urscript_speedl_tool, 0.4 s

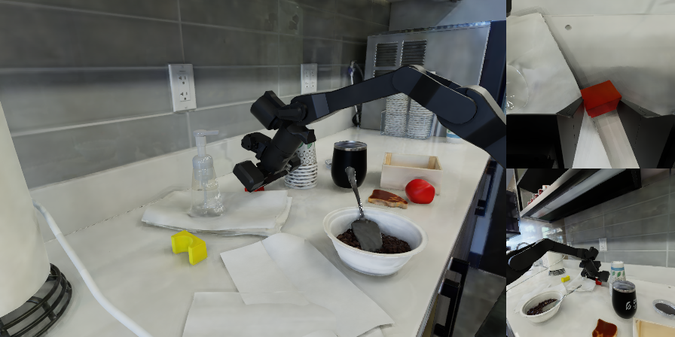R 0 272 683, -44 81 39, 66 0 75, 37. Camera 302, -1 31 95, 100 3 0

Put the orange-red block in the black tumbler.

speedl(in_tool([0.011, 0.009, -0.185, -0.14, 0.02, 0.18]), a=5)
rq_move(158)
